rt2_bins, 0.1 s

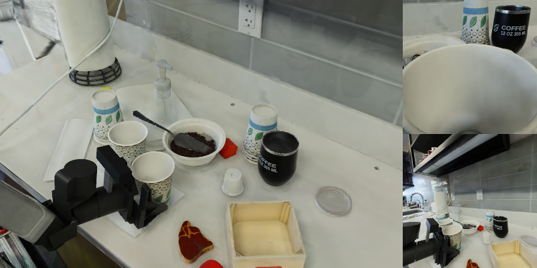R 342 31 21, 97 -5 -23, -5 -100 -1, 65. Camera 41 -487 696, 50 59 -64, 77 -64 0

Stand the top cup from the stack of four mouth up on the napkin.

0 128 128 128 129 128 128 36
